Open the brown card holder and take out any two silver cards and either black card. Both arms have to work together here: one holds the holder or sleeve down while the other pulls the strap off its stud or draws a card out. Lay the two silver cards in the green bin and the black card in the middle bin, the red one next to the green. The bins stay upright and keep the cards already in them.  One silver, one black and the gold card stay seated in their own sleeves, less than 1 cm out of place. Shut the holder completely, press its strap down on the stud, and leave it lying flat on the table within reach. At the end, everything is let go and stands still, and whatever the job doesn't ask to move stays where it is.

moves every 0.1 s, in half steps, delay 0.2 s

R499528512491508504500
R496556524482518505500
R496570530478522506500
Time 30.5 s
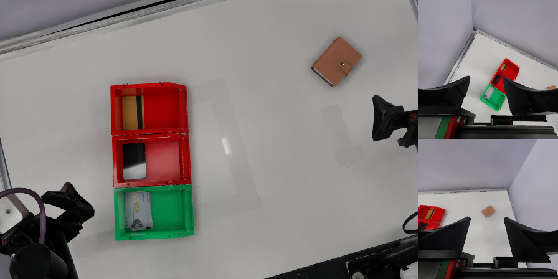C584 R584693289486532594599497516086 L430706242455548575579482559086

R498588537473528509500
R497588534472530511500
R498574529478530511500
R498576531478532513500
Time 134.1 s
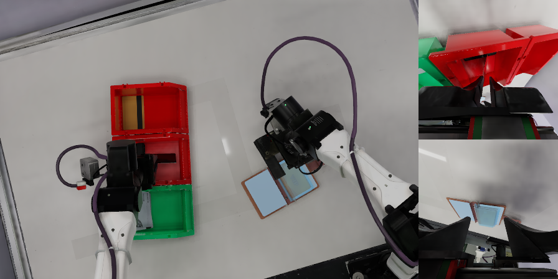C584 R550785262486599491587516547086 L468777263498594535495465594017

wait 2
L500462500
L500428500
L500394500
L499366504
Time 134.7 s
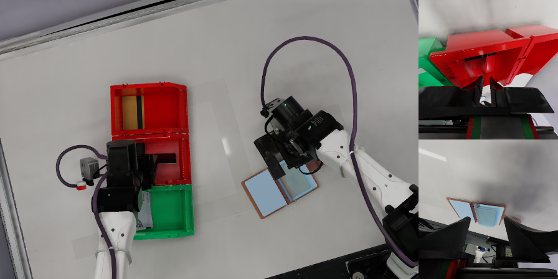C584 R550785262486599491587516547086 L468777262498594534495466594018

L525380486502514501500
L550408468496526501500
L561446457491532502500
L579464453487540503500
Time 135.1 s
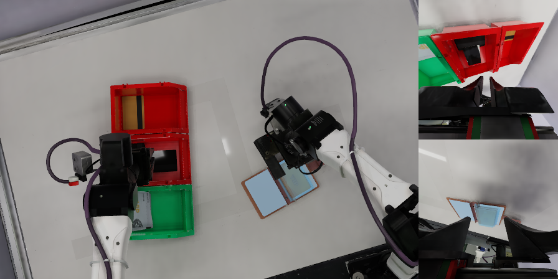C584 R550785262486599491587516547086 L469761265498593537496463593018

L583468454489542501500
L574464462494538500500
L579474461496540501494
L581484460496542501494
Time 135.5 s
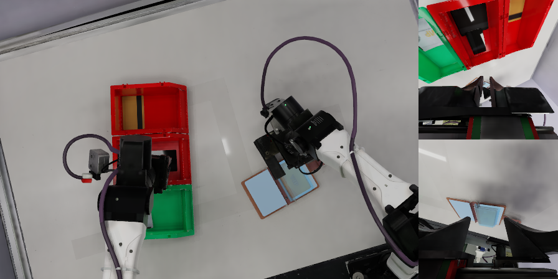C584 R550785262486599491587516547086 L479757259502595532512468594018

L576486465496540499495
L578494465496542499500
L578504465496542499500
L570510469496538499500
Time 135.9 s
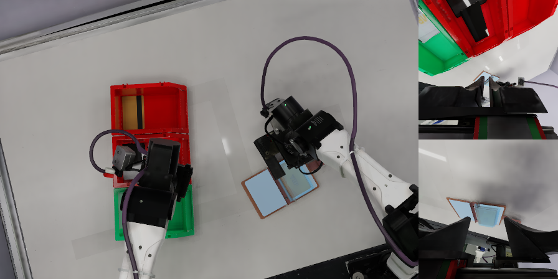C584 R550785262486599491587516547086 L491757254505596528530472591012

L573526468494540498500
L573542468492542500500
L563550474492540500500
L566560472490542499495
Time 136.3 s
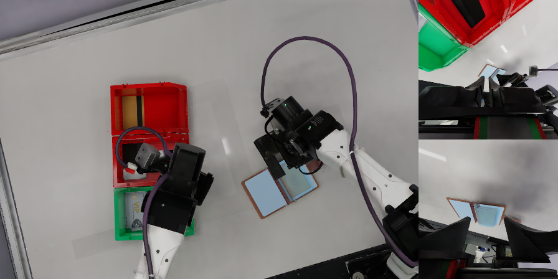C584 R550785262486599491587516547086 L502758249509596526547473584012

L567562475492544500495
L560556479494540498500
L562562477494542498500
L558562478495540497500
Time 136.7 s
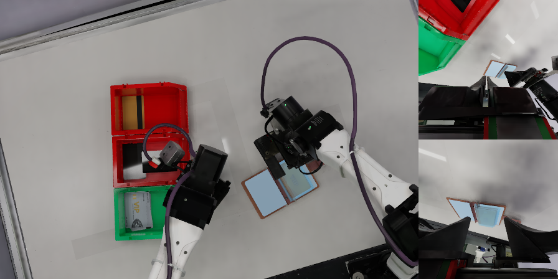C584 R550785262486599491587516547086 L510767245511597519563478575005

L555560482495538497500
L541544486495530497500
L537536487497526497496
L530530489497524497500
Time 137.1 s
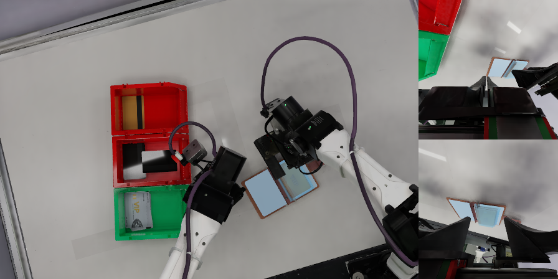C584 R550785262486599491587516547086 L516775243513598515573480565005

L530530489497522497500
L528532487495522497500
L526528488495520497500
L523522490497518495500
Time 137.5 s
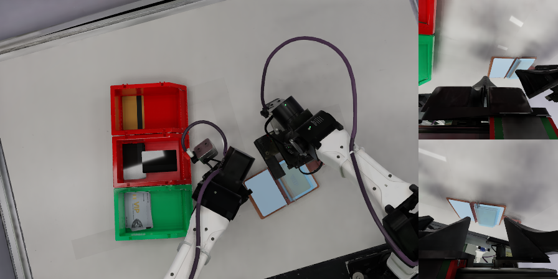C584 R550785262486599491587516547086 L520780242513598513579482558000

L523518490497516495500
L525518490497516495500
L524522488495516497500
L520520489495512497500
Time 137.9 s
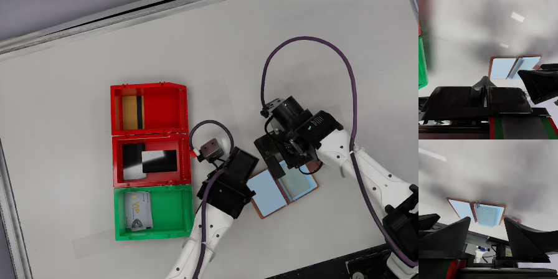C584 R550785262486599491587516547086 L521782241514598512582482554000

L517514492495510497500
L514506495497508495500
L514502495497508495500
L514502495497506495500
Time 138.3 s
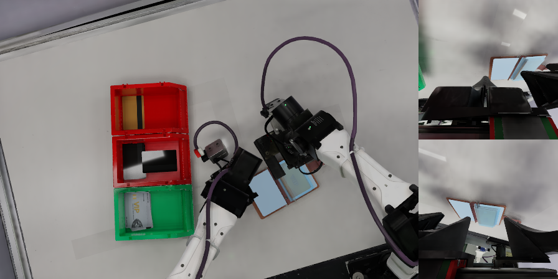C584 R550785262486599491587516547086 L522784240514599510584483552000

L514502495497506495500
L511502497497506495500
L511500499
L508498502
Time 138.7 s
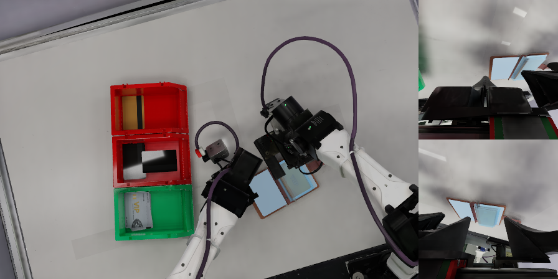C584 R550785262486599491587516547086 L523784240515599509584483551000

L505494505
L503494505
L501496504
hold
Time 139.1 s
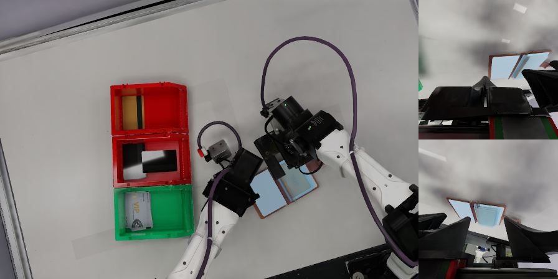C584 R550785262486599491587516547086 L524784239516598508585482549000

hold
R497510495 L506518502498500506500
R494516490 L510532501495502509500
R494518490 L511536499495502511500
R491512495 L503536495495500509500
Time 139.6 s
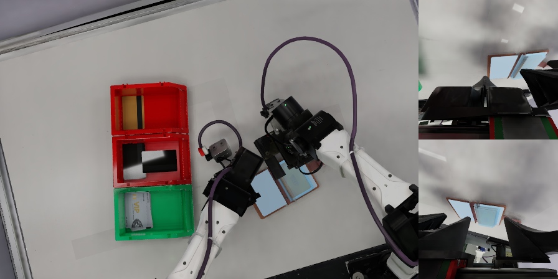C584 R550786261486599491587516547086 L525785240517598508585482549000

R491508502 L495528497498498508500
R491506504 L489522501500496506500
R493506502 L489526503500496506500
R490506499 L487524501500496506500
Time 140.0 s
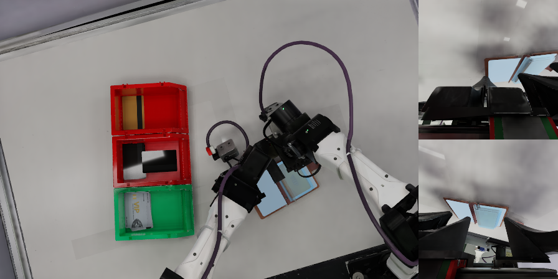C584 R550788260487599491586516548086 L527789239515599505587484547000

R486504496 L486522498500496506500
R483502495 L485516496500496506500
R481502493 L485516494498496508500
R479500494 L482516491498496508500
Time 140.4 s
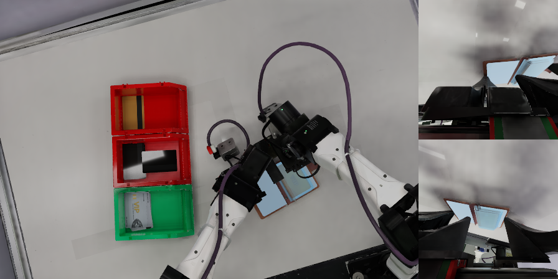C584 R549789259487599491586516549086 L528790240516599506587483547000

R478500496 L482516491498496508500
R482500499 L484514491498496508500
R484498500 L484514491498496508500
R484498500 L484514491496498507500
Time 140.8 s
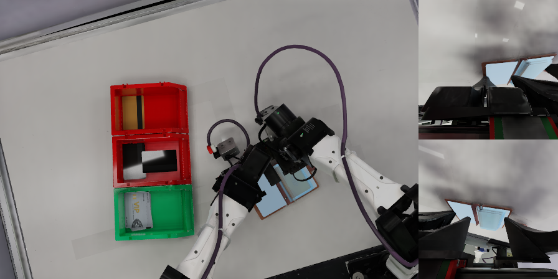C584 R548789258488599491586515549086 L528790241516599507587483547000

R484496500 L484514491496498507500
R484496500 L484514491496498507500
R484496500 L484514491496498507500
R484496500 L484514491496498507500
R484496500 L486512492496498507500
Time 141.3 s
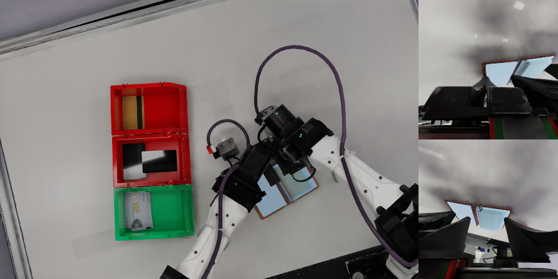C584 R548789258488599491586515549086 L528790241516598507586483547000

R486496498 L486512492496498507500
R486496498 L486512492496498507500
R486496498 L486512492496498507500
R488496497 L484512491496498507500
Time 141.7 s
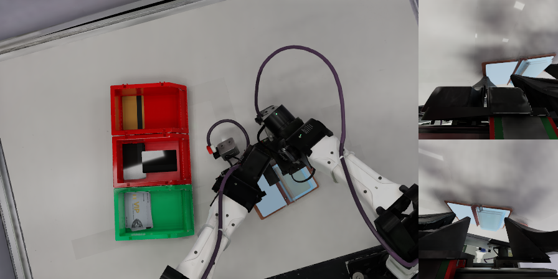C584 R548789258489599492587514548087 L528791241516598507586483547000

R488496497 L484512491496498507500
R488496497 L484514491496498507500
R488496497 L486512492496498507500
R488496497 L486512492496498507500
R488496497 L486512492496498507500
R490496497 L486512492496498507500
R490496497 L486514492496498507500
R492496498 L486514492496498507500
R492496498 L488512492497498505500
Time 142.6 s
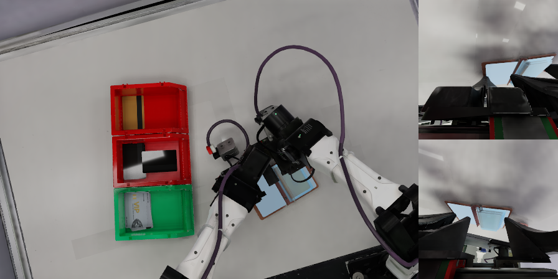C584 R547789258489599492587514547087 L528790240515599507586483547000

R492496498 L488512492497498505500
R492498498 L488512492497498505500
R494498498 L488512492497498505500
R496498499 L488512492497498505500
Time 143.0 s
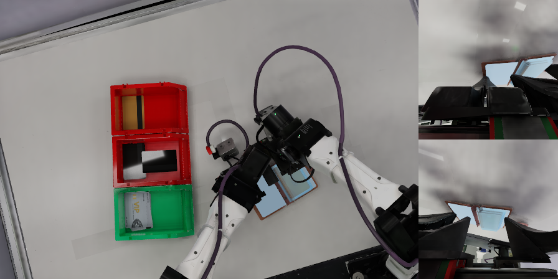C584 R547789258489599492587514548087 L527790240515599507586483548000

L489512493497498505500
L489512493497498505500
L489512495497498505500
L489512495497498505500
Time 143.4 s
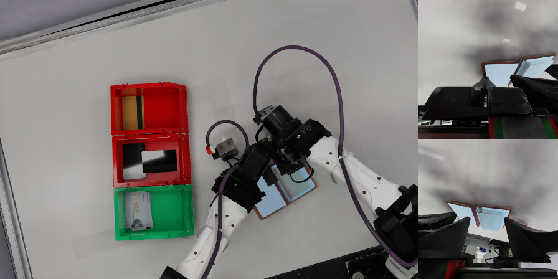C584 R547789258488599492587514548087 L527791240515599507586484548000

L489512495497498505500
L489512495497498505500
L489512493497498505500
L489512493497500505500
R500496500499496502500 L491514495497498505500
R500494500499492502500 L493516496497494505500
R498494499500492500500 L494518498497494505500
R497494497500492500500 L496518499497492505500
R493496496500494500500 L496518499498492506500
R491500494 L498518499499494504500
R489500493 L498518499499496504500
R486502490 L498518499
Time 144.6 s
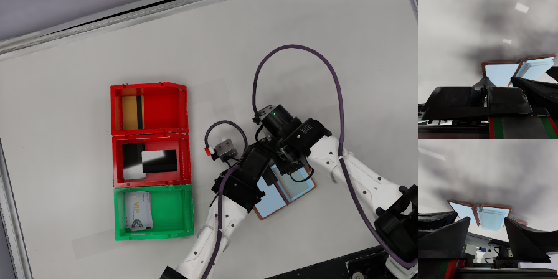C584 R546788258488599491586515548087 L527791240514599507585484550000

R486502490 L496518499
R488502491 L498518499
R488502491 L498518499
R488502491 L498518499
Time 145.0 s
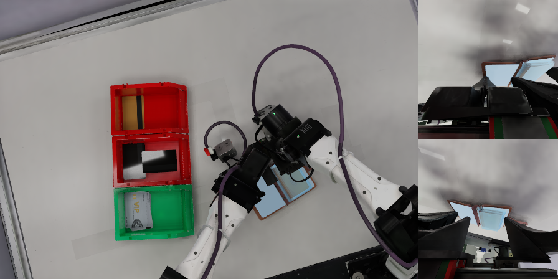C584 R546788258487599491586515548087 L527791240514599507585485551000

R488502491 L498518499
R490502491 L498518499
R488502491 L498518499
R490502491 L498518499
R490502491 L498518499
R490502491 L498518499
R491502489 L498518499
R490502491 L498518499
R490502491 L498518499
R495502495 L498520499
R501502498500494500500 L498524499
R506502500500492500500 L498526499
R510502503500492500500 L498528499499496504500
R513502497500492500500 L498528499
R517502492500492500500 L498528499
R518502488501494498500 L498528499
R521502485501494498500 L498528499
R524502480 L498528499
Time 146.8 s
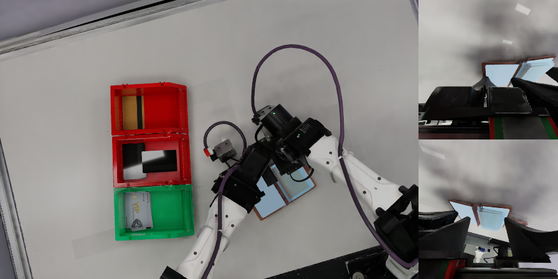C584 R546788258487599491586516549087 L527791240514599507585485551000

R527500476 L498528499
R525498476 L498528499
R525496478 L496528499
R524496480497496495500 L498528499
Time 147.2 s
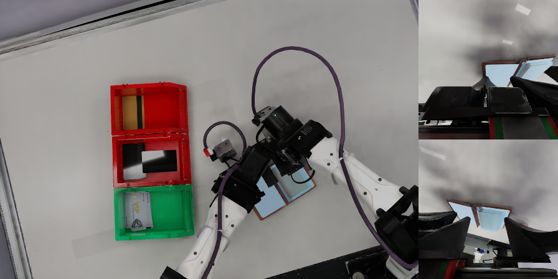C584 R546789258485599493585516550087 L527791240514599507584485551000

R525496478497496495500 L498528499
R525496478497496495500 L496528499
R525496478495496495500 L496528499
R524496480495496495500 L498528499
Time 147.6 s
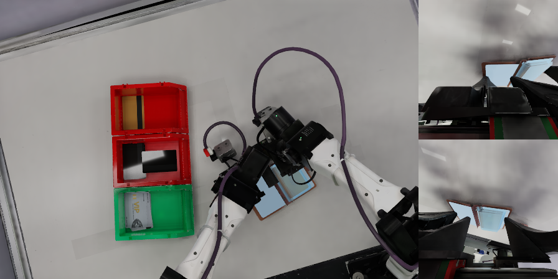C584 R546789258485599494585517551087 L527791240514599507584485551000

R522498481494498492500 L498528499
R521500483494498492500 L498528499
R521502485494500490500 L498528499
R518502488494500490500 L498528499
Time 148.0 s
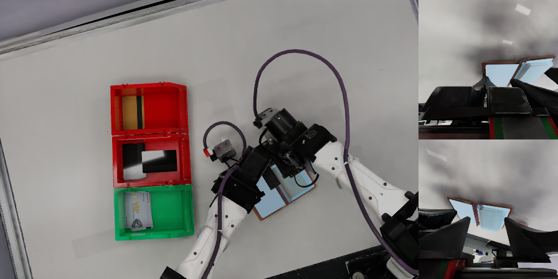C584 R546788257483598494584517552087 L527791240514599507584485551000

R517502492496500491500 L498528499
R513502497500500494500 L498528499
R509504505503502495500 L498528499
R506504510505502495500 L498528499
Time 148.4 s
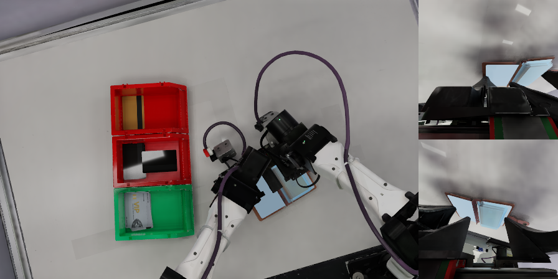C584 R548788254485598489584518552087 L527791240514599507584485552000

R503504511507500496500 L498528499
R503502513507500498500 L498528499
R502502515507500498500 L498528499
R502502515507502498500 L498528499
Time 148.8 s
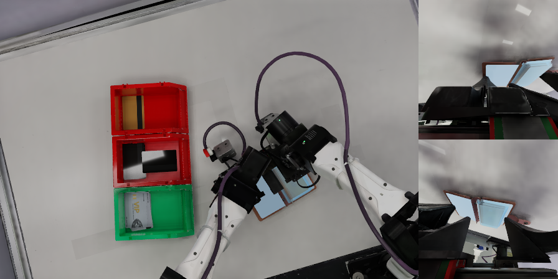C584 R548788253486598488584518552087 L527791240514599507584485552000

R502502515507502498500 L498528499
R503502513507502498500 L498528499
R503502513506500500500 L498528499
R501502513 L498528499
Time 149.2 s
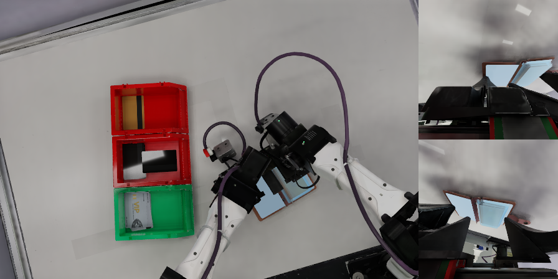C584 R548788253486598488584518551087 L527791240514599507584485552000

R501502513 L498528501
R505502514504502499500 L498528499
R508500515504504499500 L498528499
R512500516504506499500 L498528499
R515500514504506501500 L498528499
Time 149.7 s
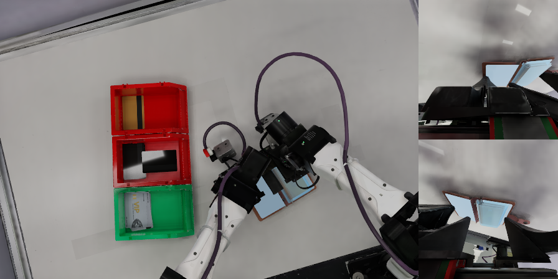C584 R549788254487599489584517551087 L527791240514599507584485552000

R511500513504506501500 L498528499
R508496515504504501500 L498528499
R498494514505504503500 L498528499
R493494511505502503500 L498528499
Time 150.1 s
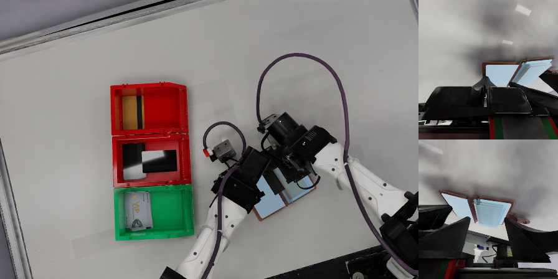C584 R550789253488599489585516550087 L527791240514599507584485552000

R490494508505502503500 L498528499
R486494505505502503500 L498528501
R486494507505502503500 L498528499
R482494504505502503500 L498528499
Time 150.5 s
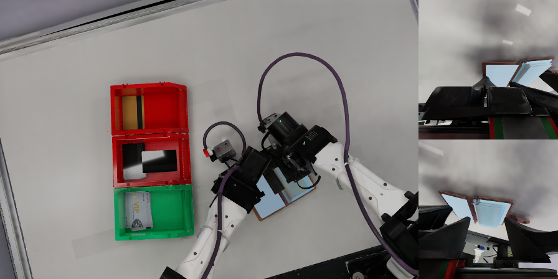C584 R550789253488599489586516549087 L527791240514599507584485552000

R481494503505500503500 L498528499
R480494505505502503500 L498528499
R482494505505502503500 L498528499
R484492506503502505500 L498528499
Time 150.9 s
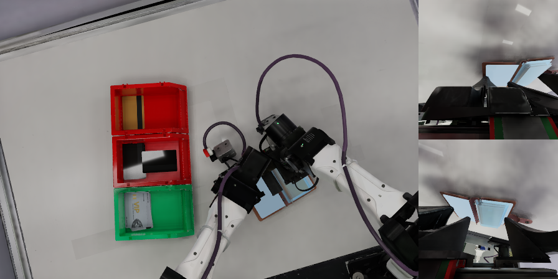C584 R549789253489599489586515549087 L527791240514599507584485552000

R484492506502500507500 L498528499
R484492506502500507500 L498528499
R482492505502500507500 L498528501
R484492506502500507500 L498528499
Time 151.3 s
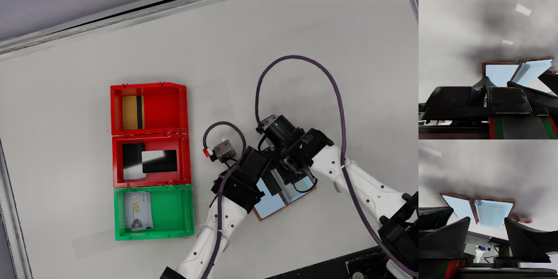C584 R549789253490599490586514549087 L527791240514599507584485552000

R484492506502500507500 L498528499
R484492506502500507500 L498528499
R486492505500500506500 L498528499
R486492505 L498528499
R487494503 L498528499
R487496503 L498528499
R487498503500500506500 L498528499
R489498503500500506500 L498528499
R489498503502500507500 L498528499
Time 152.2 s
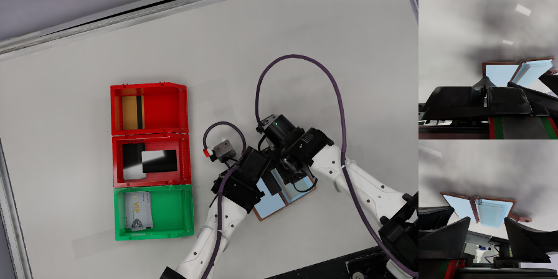C584 R549788253490599490586514548087 L527791240514599507584485552000

R489498503 L498528499
R489498503 L498528499
R489498503 L498528499
R489500503 L498528499
R489500503 L498528499
R489502501 L498528499
R491502502 L498528499
R491502502 L498528499
R491502502 L498528499
R491504502 L498528499
R492504500 L498528499
R494504500 L500528500
R494504500 L500528500
R494504500 L499528502
R494504500 L498528499
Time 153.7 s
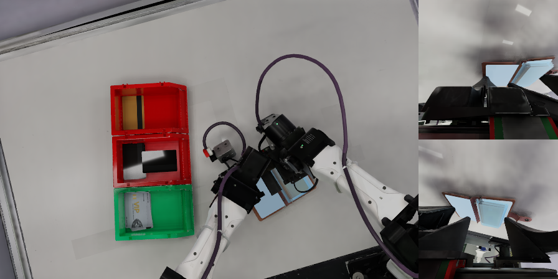C584 R548788253489599491586514548087 L527791240514599507584485552000

R494504500 L500528500
R494504500 L499528502
R499504504499498502500 L499528502
R504504507 L499528502
R509504511 L500528500
R513504512499496502500 L500528500
R519504515 L499528502
R525504515500494500500 L500528500
R525504513501494498500 L500528500
R529504508500494494500 L500528500
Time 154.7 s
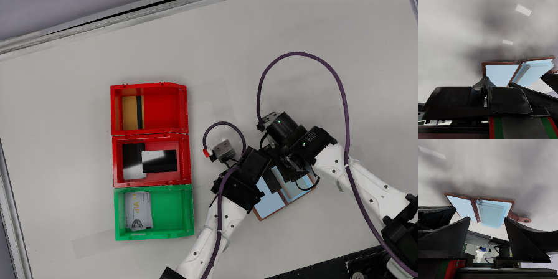C584 R548787254486599491586517548087 L527791240514599507584485552000

R531506502499494489500 L499528502
R534506499499496489500 L499528502
R533506501499496487500 L499528502
R534508499499496487500 L500528500
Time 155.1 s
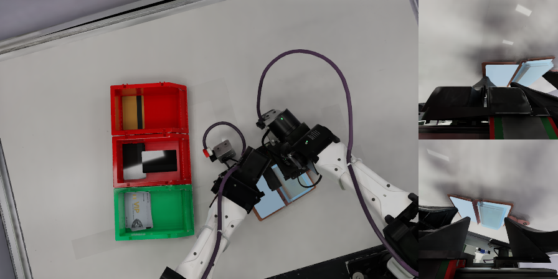C584 R547787256482598492585519549087 L527791240514599507584485552000

R534508499497498487500 L499528502
R532508496497498487500 L500528500
R531506494497500487500 L500528500
R531506494497500487500 L499528502
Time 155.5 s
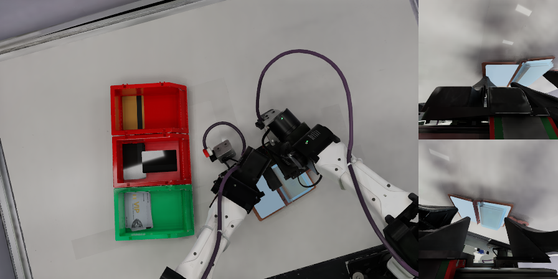C584 R547787256482598492584520551087 L527791240514599507584485552000

R531506494497500487500 L500528500
R529506493497502487500 L500528500
R525506492497502487500 L500528500
R517506490496502491500 L500528500
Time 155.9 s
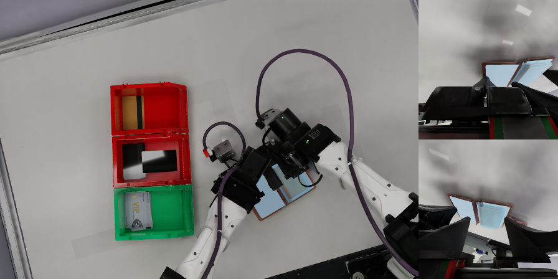C584 R548787256482598492583519552087 L527791240514599507584485552000

R512506493498500493500 L499528502
R506504493 L499528502
R503504495 L499528502
R499504496 L499528502
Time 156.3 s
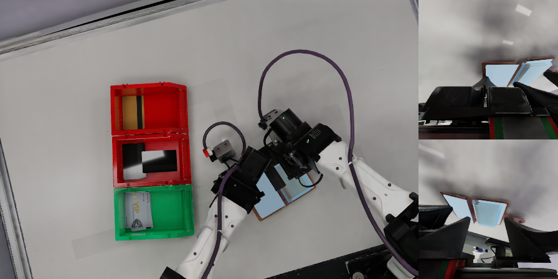C584 R550787256486599492584516551087 L527791240514599507584485552000

R499502498 L500528500
R496502499 L500528500
R496500501 L499528502
R496500501 L499528502
